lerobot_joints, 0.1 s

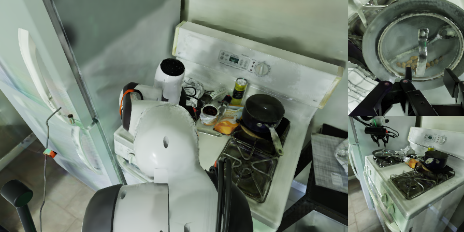R joints 21 1 10 -125 11 144 -27, 522 331 148, 21 27 -94, -76 65 2, 50. Camera 6 -5 853, 57 30 -76, 47 -88 0
{"j1.pos": 21.2, "j2.pos": 0.5, "j3.pos": 9.5, "j4.pos": -124.5, "j5.pos": 11.4, "j6.pos": 144.2, "j7.pos": -27.4, "grip.pos": 56}

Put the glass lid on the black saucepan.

{"j1.pos": 21.4, "j2.pos": 1.4, "j3.pos": 9.6, "j4.pos": -123.2, "j5.pos": 9.0, "j6.pos": 144.2, "j7.pos": -25.4, "grip.pos": 57}
